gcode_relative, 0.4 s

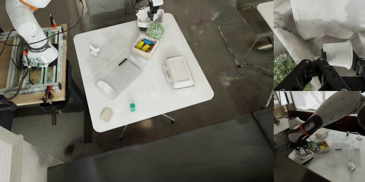R 729 230 81, 1 0 -100, 62 79 0, 43. Camera 497 -901 1200, 4 45 -89, 99 -12 -2

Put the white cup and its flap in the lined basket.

G91 G1 X3.6 Y0.6 Z-14.0 A0.0 B0.0 C0.0 S4.2
